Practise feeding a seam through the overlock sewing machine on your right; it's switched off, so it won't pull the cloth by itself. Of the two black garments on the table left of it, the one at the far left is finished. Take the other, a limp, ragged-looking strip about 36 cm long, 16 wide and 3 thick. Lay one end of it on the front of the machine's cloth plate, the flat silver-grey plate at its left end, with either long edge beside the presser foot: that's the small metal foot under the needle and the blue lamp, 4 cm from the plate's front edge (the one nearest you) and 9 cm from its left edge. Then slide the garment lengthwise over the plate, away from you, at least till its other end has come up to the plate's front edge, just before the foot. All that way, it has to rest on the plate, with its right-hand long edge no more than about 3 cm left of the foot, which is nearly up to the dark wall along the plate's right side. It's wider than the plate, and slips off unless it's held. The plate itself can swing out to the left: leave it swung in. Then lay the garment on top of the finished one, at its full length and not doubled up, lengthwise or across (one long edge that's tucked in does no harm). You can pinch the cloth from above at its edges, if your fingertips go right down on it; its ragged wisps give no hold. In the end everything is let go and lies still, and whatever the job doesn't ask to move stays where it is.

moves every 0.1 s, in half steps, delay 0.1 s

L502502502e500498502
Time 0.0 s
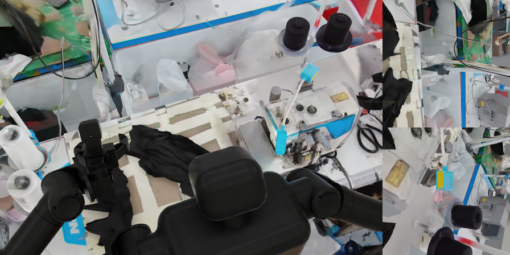C559 R626756439438557553565500576094e646772346 L435758396483559579597498522095e397746287

L511506507498504496500e498490504
L522514514495508493500e497480510
L529522521493510489500e496470517
L537530528490512487500e495460523
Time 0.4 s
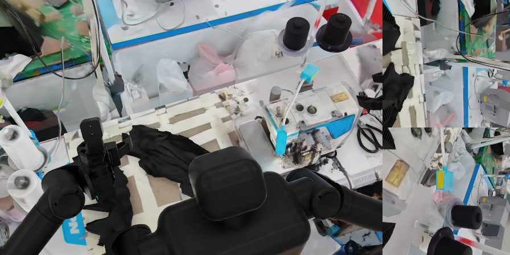C559 R626756439438557553565500576094e646772346 L438760398489561578598495518095e396743288

L544536531488512485500e496452531
L548542535486514482500e498444534
L549546537486514482500e500438538
L545550539486512482500e505434544
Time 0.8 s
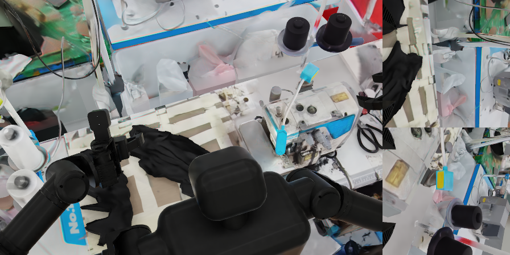C559 R626756439438557553565500576094e646772346 L448767405505568573598483509095e396734294

L545556539484512480500e508434549
L539562540484510480500e512434555
L531564541486508480500e519434558
L523568540488508483500e523436560
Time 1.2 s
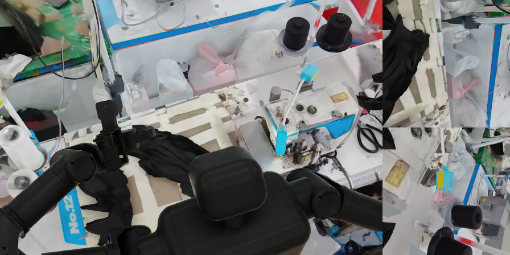C559 R626756439438557553565500576094e646772346 L459778413523572565595469502095e398721304

L511566539490506487500e529438563
L502566538492504487500e534440565
L490564537497504490500e540444566
L482560534499506494500e544450567
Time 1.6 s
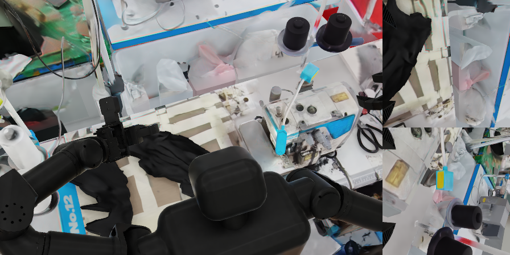C559 R626756439438557553565500576094e646772346 L462790422535572561591458499095e404708317

L473554531500508496500e548454569
L467546530502510500500e552460568
L465540526502510504500e554466564
L464532522504512504500e555472560
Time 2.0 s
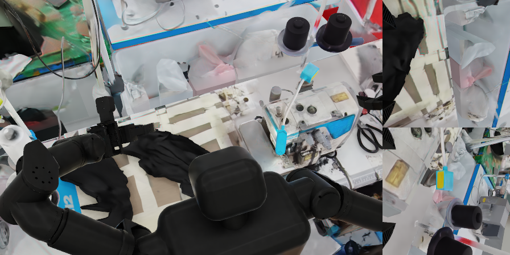C559 R626756439438557553565500576094e646772346 L458799428542569559589454491095e414699330

L466522518505516505500e555476558
L465516514505516507500e554480552
L471510511505516507500e552486546
L474506505505518507500e547490541
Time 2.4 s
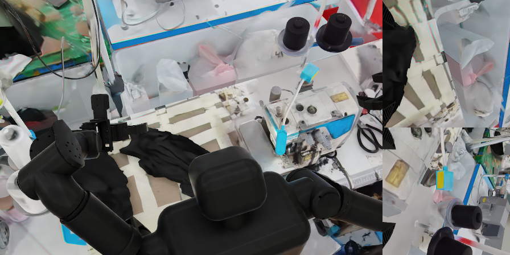C559 R626756439438557553565500576094e646772346 L453802432547568557588457479095e425694341

L480502504505518507500e542492535
L482500504503514506500e538496530
L488500501501512506500e531498523
L490500501500510504500e522498516
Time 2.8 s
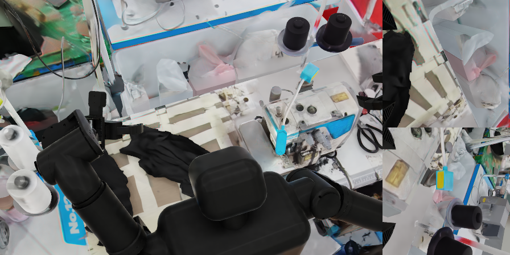C559 R626756439438557553565500576094e646772346 L450802433551568553586461467095e433692348

L496500500500506502500e513500511
L496502500e506500503
hold
hold
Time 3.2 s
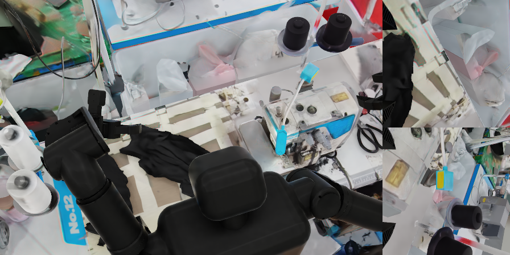C559 R626756439438557553565500576094e646772346 L449802433552569551585462464095e435692350

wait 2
L500508504500502498460
L499518510500506496460
L499524512498508496460e460534507
L500526514497506494473e454538501
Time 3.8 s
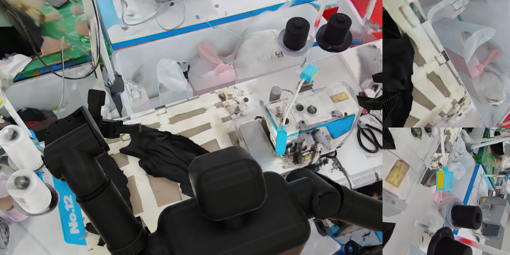C559 R626756439438557553565500576094e646772346 L449804434554568549584461462068e434695352

L500520516497504494489
L503520512497506494500
L501518510498506496500e477530507
L500514504e473522497
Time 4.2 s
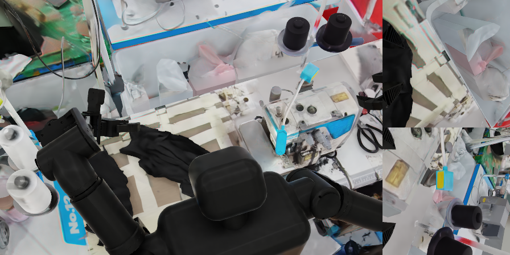C559 R626756439438557553565500576094e646772346 L449808436558567545581457459050e428701354

L499510508500502498500
L501512508500504496500
L501514506
L501514506498504498500
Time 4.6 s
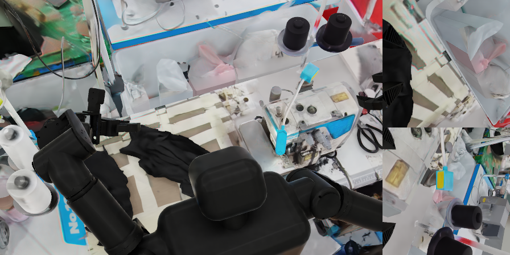C559 R626756439438557553565500576094e646772346 L449811438561566544579456458050e425705355

L501512506e486522504
L501510506498504498500e484520500
L501508506
L501508506500502496500
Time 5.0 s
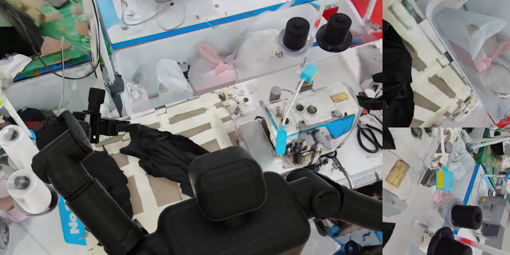C559 R626756439438557553565500576094e646772346 L449813439562566541577454457050e424709356

L500508504
L498510504500502498500
L500506502
L500506502
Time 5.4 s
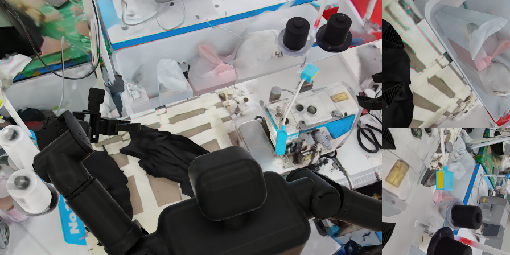C559 R626756439438557553565500576094e646772346 L449814440564565540576452456050e423711357

L500506504498502498500
L502508504498504498500e490518503
L501510506e488520501
L499508506500502498500
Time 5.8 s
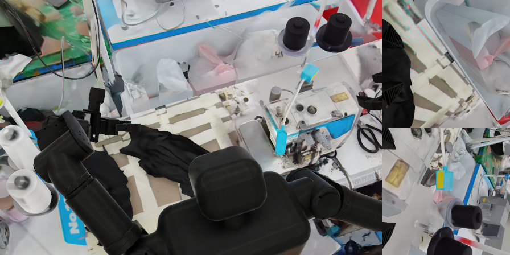C559 R626756439438557553565500576094e646772346 L449816440565565538575451455050e423714358

L500508504
L500504502
hold
hold
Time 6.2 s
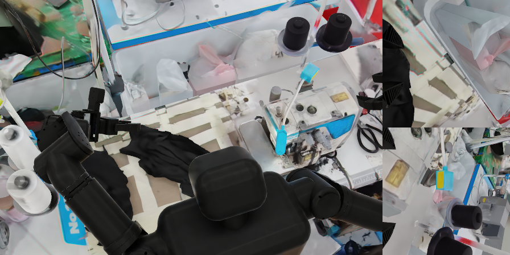C559 R626756439438557553565500576094e646772346 L449817441566565538574451454050e422716359

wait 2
L502504498
L502508498
L502510498
L502512500
L500508500
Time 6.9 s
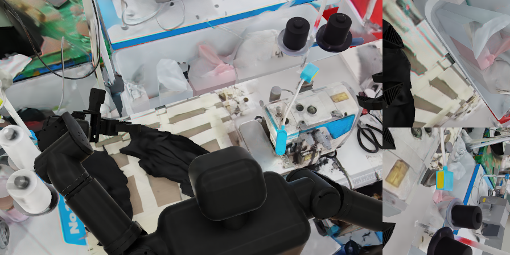C559 R626756439438557553565500576094e646772346 L450818441566565538574451454050e422716359

L500508500
L500508502
L500510500
L500510500
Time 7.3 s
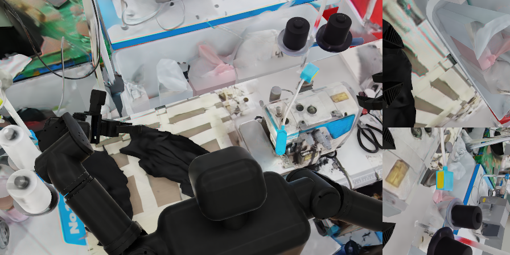C559 R626756439438557553565500576094e646772346 L450820441566565538574451454050e422717359

L500506502
L498506502e492510497
L498508502e490512497
L498510500
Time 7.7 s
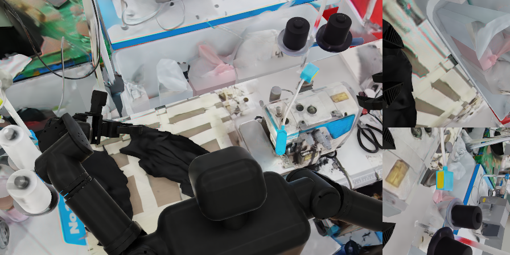C559 R626756439438557553565500576094e646772346 L450821441566565537574451454050e421719359

L498512500
L498508500
L498506500
L498508500
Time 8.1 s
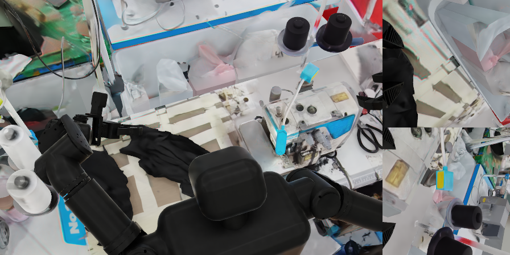C559 R626756439438557553565500576094e646772346 L450823441566565537574451454050e420720360

L498510500
L496510502
L496506502
L498508500
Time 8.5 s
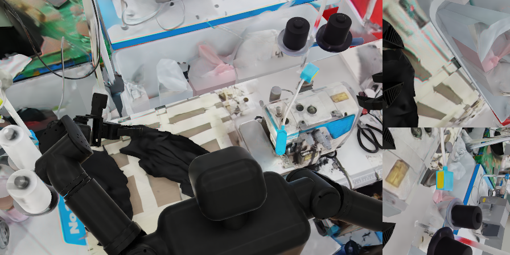C559 R626756439438557553565500576094e646772346 L450825441566565538574451454050e420721360

L500510500
L498512498
L498516496
L500500500500500500500
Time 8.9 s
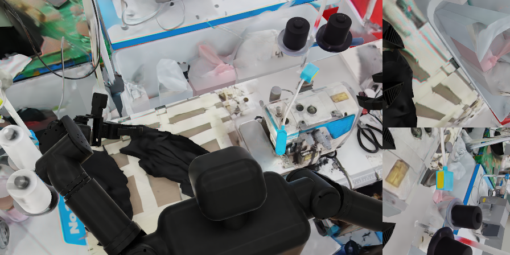C559 R626756439438557553565500576094e646772346 L450825442567564538574451453050e420722360

L500500500
hold
hold
hold
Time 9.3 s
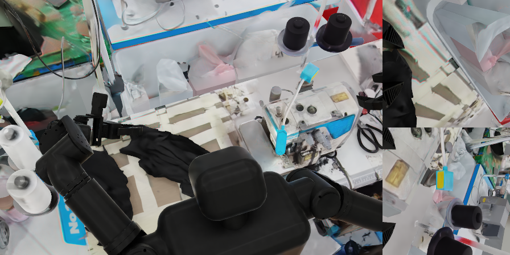C559 R626756439438557553565500576094e646772346 L450825442567564538574451453050e420722360

hold
L500502498500500500460
L500502500500500500460
L500504500500500500460
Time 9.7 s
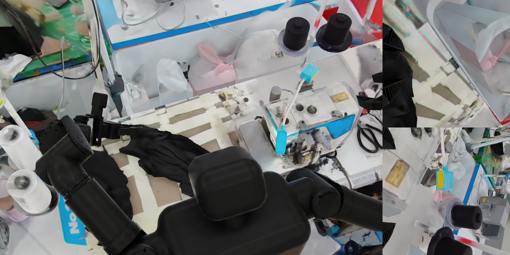C559 R626756439438557553565500576094e646772346 L450825442567564538574451453034e420722360

L500506498500500500475
L501508494498500500488
L501508492498500500492
L501508492498500500492
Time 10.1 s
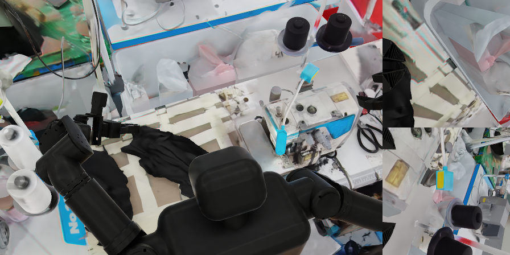C559 R626756439438557553565500576094e646772346 L450824443567563539574451453010e420722360

L501508492498500500492
L501508492
L501510492
L501508492
L501508492
L499508492
L499508492
L500500500500500500492
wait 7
L502492496e500492496
L505468487498494496492e500468484
